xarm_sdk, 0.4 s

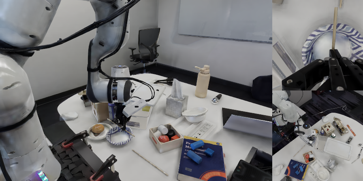R 425 86 88, 1 2 -100, -100 -4 -2, 4. Camera -17 -461 649, 63 64 -44, 70 -71 -2
arm.set_servo_cartesian([425.3, 85.7, 87.7, -179.1, 1.2, -87.9])
arm.set_gripper_position(35)

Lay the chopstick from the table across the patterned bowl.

arm.set_servo_cartesian([429.9, 81.3, 53.7, -180.1, 0.2, -89.5])
arm.set_gripper_position(1)
